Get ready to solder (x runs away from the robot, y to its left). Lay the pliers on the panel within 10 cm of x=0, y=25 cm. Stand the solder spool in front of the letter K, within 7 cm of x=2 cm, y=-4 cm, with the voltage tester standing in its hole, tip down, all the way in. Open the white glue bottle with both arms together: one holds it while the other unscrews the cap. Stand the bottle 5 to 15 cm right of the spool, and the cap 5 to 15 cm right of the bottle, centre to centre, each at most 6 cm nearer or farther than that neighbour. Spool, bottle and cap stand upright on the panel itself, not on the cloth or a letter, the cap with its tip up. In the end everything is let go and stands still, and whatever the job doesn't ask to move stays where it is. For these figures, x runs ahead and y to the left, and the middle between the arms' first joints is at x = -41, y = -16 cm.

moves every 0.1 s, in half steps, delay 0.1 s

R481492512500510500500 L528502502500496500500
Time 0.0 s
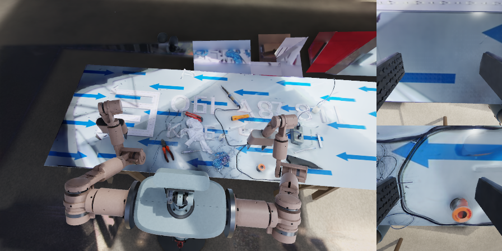C561 R608800377500600502600500494082e623766330 L398799394498600502600502494081e420767349

R460488521498520500500 L554502504500490500500
R433482537498528500487 L587508503500486500500
R416476549500536500487e436468549 L609512503500484498500
R406480554500540502486e428466548 L618514499500484498500
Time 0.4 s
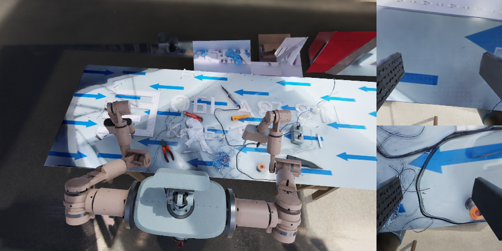C561 R598796383501600501597500475072e615763336 L410801395498600501600502505081e428766347

R404486556500540500489 L618518495500484500500
R402496554498542500488 L613524487498486500500
R400504554498542502491 L613528483498486498500
R404514552498540502490 L611530479500486500495
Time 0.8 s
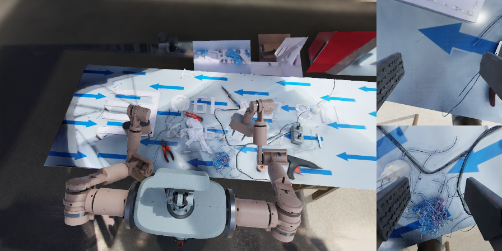C561 R579794395500600501584501445055e598756344 L435805393499600500598501521081e432770342

R408520550500538500493 L610534473500484500495
R429518536500528500494 L604536470500486500494
R448516524498520500495 L596536468500486500500
R473510512498510500500 L576530474500490500500e498504498
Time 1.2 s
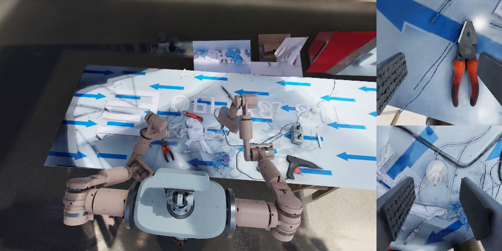C561 R562798405500600501566501425045e582751347 L460814387500600500593500537074e432773339

R490504501 L555522482500494500500e496500504
R498504498 L527510492
R500504496 L506500498
R500504496e508502501
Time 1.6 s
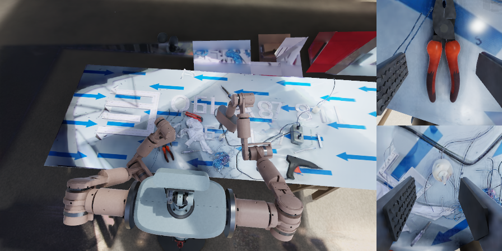C561 R561798406500600500565501424044e580750348 L468816384500600499592500540073e432773339

R500504498
hold
hold
hold
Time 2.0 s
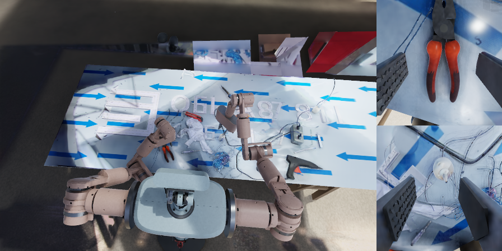C561 R560798405499600500566501425044e580750348 L468816384500600499592500540073e432773339

hold
R509520493 L504516500
R517538489 L508534499
R513550491 L504538498
R506554496 L500534498e463506513
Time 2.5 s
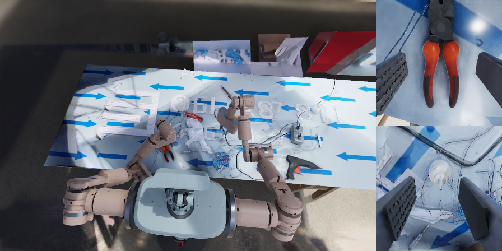C561 R562802405499600501565501424044e582753346 L469820384500600500592500540073e431774338

R500544496500502500488 L500528498498500500492e456502522
R500532496500502500488 L496524500498502502492
R500516498500500500473 L496512502500500502470
R500504500500500498476 L498502500500500500472e490500505
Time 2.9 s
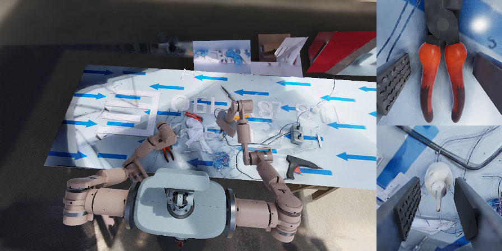C561 R562810404499600501565501424027e582757344 L469826384500600499592501539058e426775340

R500500500500500500490 L500500500500500500489
R500500500500500500495 L500500500500500500493
R500500500500500500495 L500500500500500500493
R500500500500500500495 L500500500500500500493
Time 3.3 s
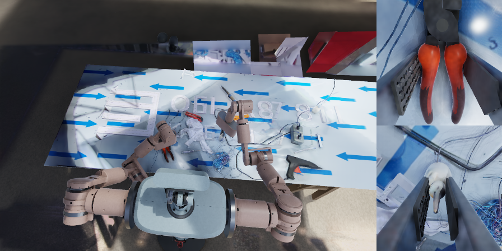C561 R562810404500600501565501424016e582756344 L469826384500600499592501540046e425775341

R500500500500500500505
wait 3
R500474500 L498474500500500500504
R500448500 L498448500
R488432497 L483442509502512500500
R475428490 L465450515502524498500e452474546
R444450472 L449470520500546500500e422474552
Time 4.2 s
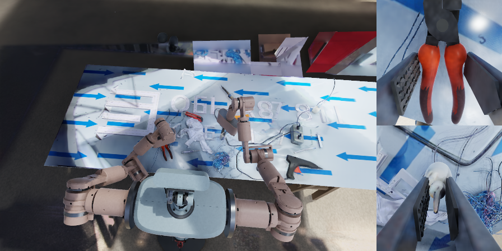C561 R562801403500600500565500424016e581754345 L467817384500600499594500534046e424772344

R418472458 L440482525500566502500
R402488450 L430494526502568500500
R395498446 L424498526502568500500
R393502442e450506478 L418500523500568502500
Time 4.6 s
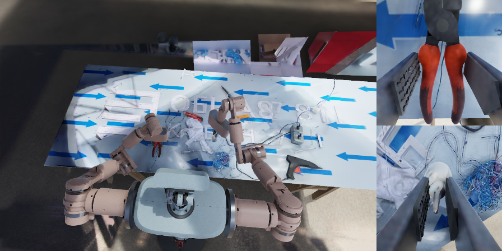C561 R545795394500600501564501423016e571753344 L454814388501600499599499486046e407768352

R393502442e454502480 L417500521500568502500
R395502442 L417500517502566500500
R395502442 L415502513500566500500
R399508446 L412502509500568500500
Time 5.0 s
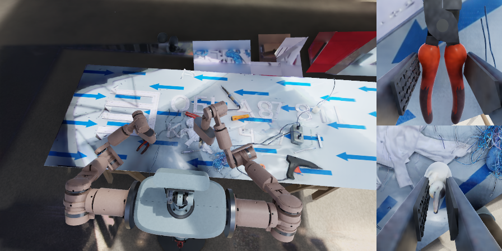C561 R523795383500600501564501423016e560753339 L438814392501600499578499437046e388764355

R408514451e473488492 L412502507500568502500e417484489
R435532463e498496498 L420506504500566502500e426486484
R464544481 L432508501500564500500
R483552489 L442518501500544500500
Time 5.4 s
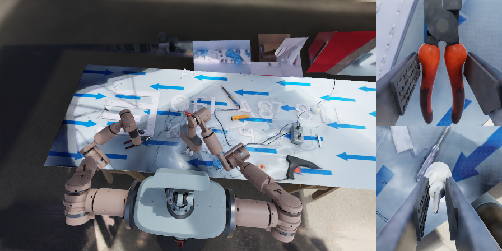C561 R507800374500600501565501424016e554753336 L422815393500600500535499406046e372760354

R494554494 L446526500500524500500
R500540498e525508506 L470538498500512500500
R502530498e527502512 L488548499
R504514504 L498540498
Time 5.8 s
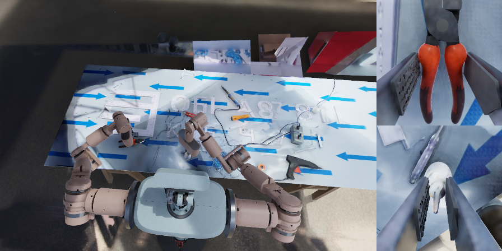C561 R505810372500600500565500424016e556756334 L413821394501600500518500402046e363759350

R500504502 L500530498
L500514500500500500514
Re509496507 L500504500500500500507
Re509496507
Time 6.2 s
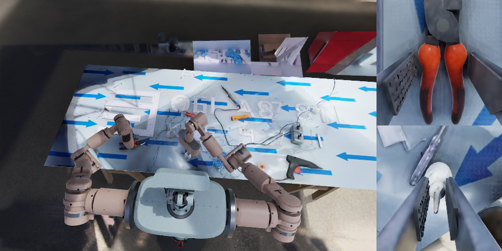C561 R505810373499600501565501424016e557756335 L413826393500600499518499402055e363761348

hold
hold
hold
hold
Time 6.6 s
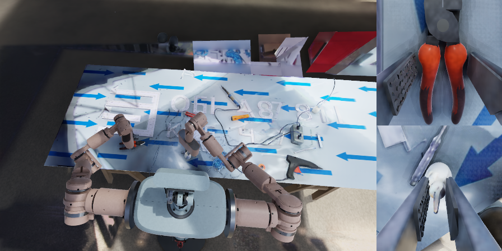C561 R505810373500600501565501424016e558755336 L413826393500600499518499402054e363761348

L500498500500500500510
L500496500500500500510
L504476500500500500506
Re513490513 L508456499
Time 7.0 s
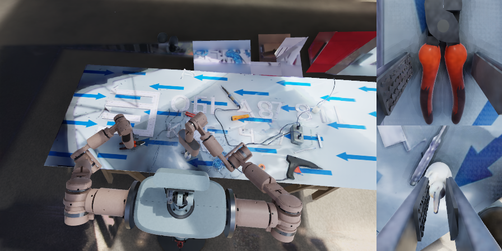C561 R505810373499600501565501424016e558755336 L413825393500600499518499402065e364761349

Re517488517 L532448495502500496505
R504498504 L551448490501502492500
L581464482501508466500
L604482476503512442500
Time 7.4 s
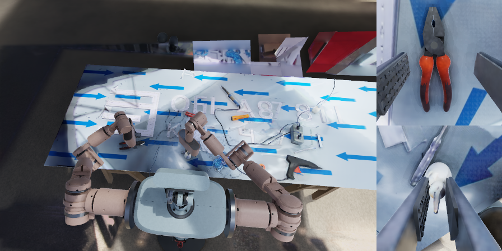C561 R505810373500600501565501424016e560754338 L425814391513599501515499401069e363760349

L608496467501510438500
Re515488515 L609504463502508444500e435494459
Re515486517 L610504465504508444500
L603504462504510446500e458514451
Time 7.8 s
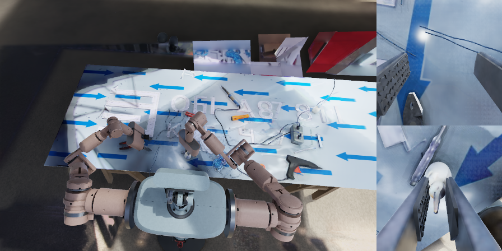C561 R505810373499600501565501424016e561753339 L447813386551586500506496400069e356762342

L601504464502508446500e511572435
L613504461497508442500
L609506463498508444505
Re513488513 L606502465498508448505
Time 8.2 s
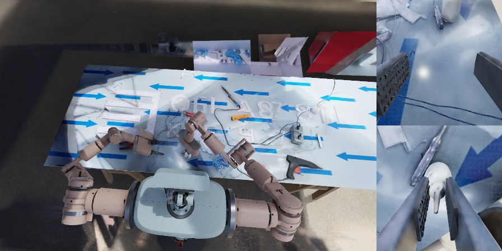C561 R505810373500600501565501424016e562753340 L469813379580559497496499400071e354770332

Re513486513 L586500473497504458500
L567498479495504466500
L535500489497502482500
L512498497
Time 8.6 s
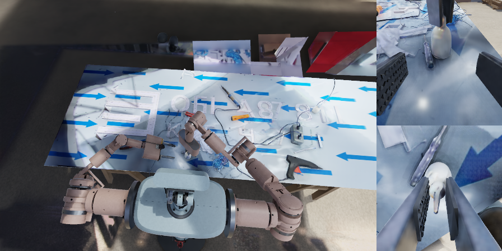C561 R505810373500600501565501424016e563751341 L485814374593535493492501400074e364780325

hold
hold
hold
hold
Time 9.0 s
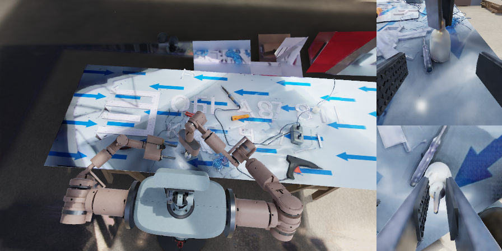C561 R505810373500600501565501424016e563751341 L486813374594534493492500400074e365781324

hold
R499488490 L500500478
R498476480 L500500456
R497484466 L498504450
R498496454 L498504452500500502500
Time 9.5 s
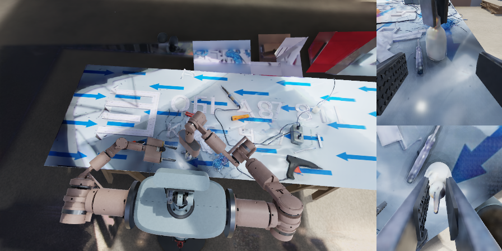C561 R505808370500600501565501424016e564751341 L486813369594533493493500400074e364782321

R499504460 L500502472
R498508472e512506501 L499502490
R499514486e514500505
R502520496
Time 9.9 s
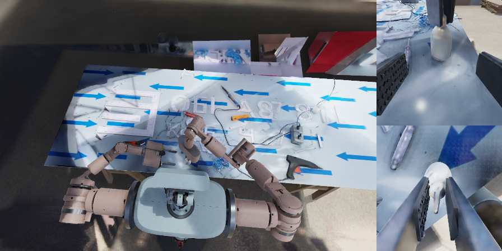C561 R505809362500600500565500424016e565754340 L486813364594534493493500400074e361782318

R502512500
hold
hold
hold
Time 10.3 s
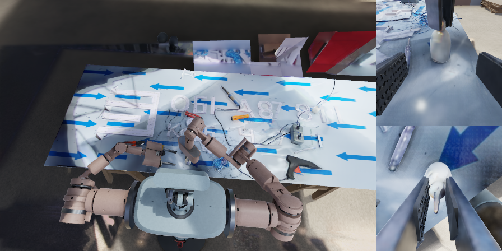C561 R505810363500600501565501424016e566754340 L486813364594534493493500400074e363783318

L524508498500500500496
L550516496
L566518495500500500492
L574518494500500500493
L564514495502502500492
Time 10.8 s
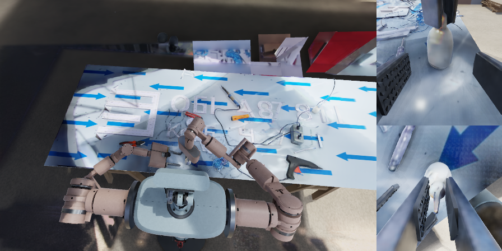C561 R505810363500600501565501424016e566754340 L495817363594535493493499400066e368785319

L552510496502502498494
L540510497500500500490
L536510495500500500492
L522504498500500500478
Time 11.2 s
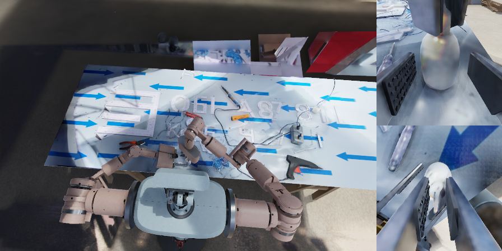C561 R505810363500600501565501424016e566754340 L506821362594535493493500400053e376788320

L508500499500500500480
L500500500500500500492
L500500500500500500494
L502498500500500500494
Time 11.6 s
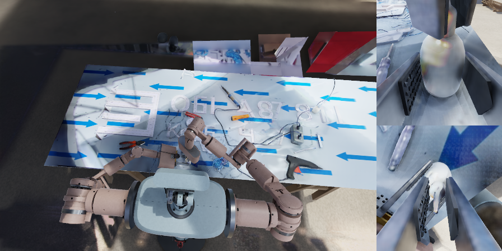C561 R505810363500600501565501424016e566754340 L507821362593535494493500400039e378788320

L500498500500500500494
L500500498500500500504
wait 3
R498500500500478500500
R498500500500458500500
R500500500500440500500
R500500502500424500500
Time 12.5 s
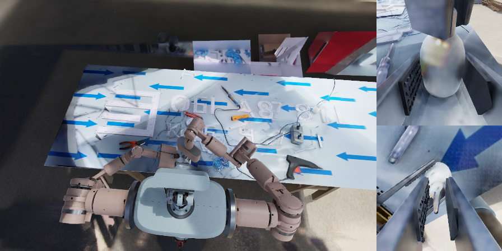C561 R505810363500600501585501447016e567752342 L507821362593535493493500400039e378788320

R500498502500416500500
R500498502500412500500
R500498502500412500500
R500498502502412500500
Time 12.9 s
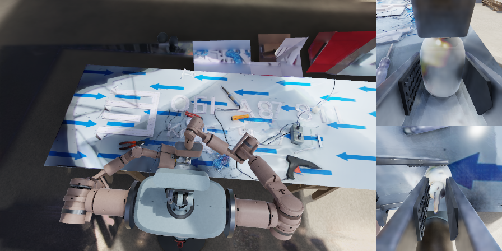C561 R504810363499600500599501512016e570747345 L507821362593535493493500400039e378788320

R500496502502412500500
R500494502500412500500
R500496502500412500500
R500496502500412500500
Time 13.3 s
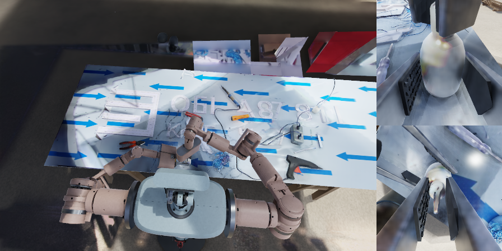C561 R504810362499600501569500573016e572742348 L507821362593535493493500400039e378788320

R500494500500414500500
R500494502502420500500
R500492500500432500500
R500490500500444500500
